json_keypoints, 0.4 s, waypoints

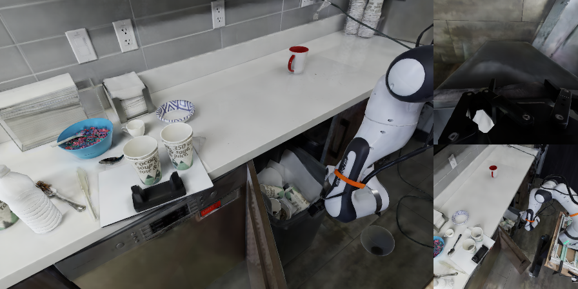R 452 -84 -346, 19 0 -98, 0 100 0, 88. Camera 160 519 517, 67 -36 -65, -52 -85 -7
{"arm": {"points": [429.9, -84.4, -227.8, 452.3, -137.9, -345.9, 452.4, -30.2, -345.6]}}

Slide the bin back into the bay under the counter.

{"arm": {"points": [503.1, -77.0, -231.9, 543.0, -130.2, -345.4, 542.6, -22.4, -344.9]}}
